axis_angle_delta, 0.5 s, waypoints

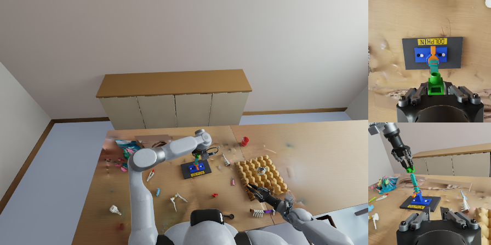R 346 -338 214, 74 59 -32, 57 -80 -17, 23. L 572 -36 221, 26 6 -96, -22 98 0, 30. Camera -54 53 1290, 66 -1 -75, -4 -100 -2

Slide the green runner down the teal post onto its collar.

right position: -0.1 0.0 0.0; gripper: 2.3
left position: -0.3 -0.2 -0.6; rotation: -0.06 -0.44 -0.90 1.4; gripper: 0.0
